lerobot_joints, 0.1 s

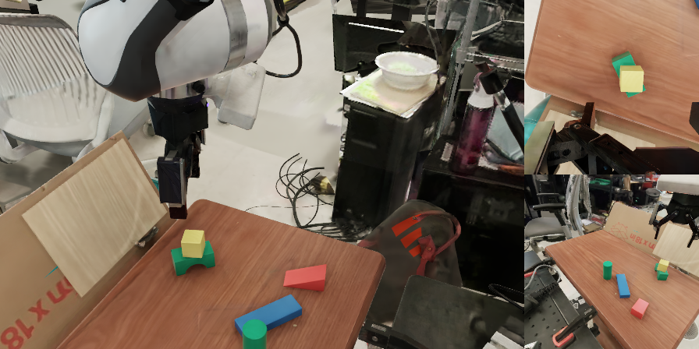R joints 13 33 -27 -104 20 134 -47, 639 -129 133, 1 1 -100, -39 92 0, 88. Camera 284 324 574, 38 -72 -58, -89 -46 0
{"j1.pos": 12.6, "j2.pos": 32.5, "j3.pos": -26.7, "j4.pos": -104.0, "j5.pos": 20.1, "j6.pos": 133.7, "j7.pos": -47.4, "grip.pos": 100}

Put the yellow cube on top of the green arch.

{"j1.pos": 13.6, "j2.pos": 32.9, "j3.pos": -27.8, "j4.pos": -103.9, "j5.pos": 19.2, "j6.pos": 132.8, "j7.pos": -45.7, "grip.pos": 100}
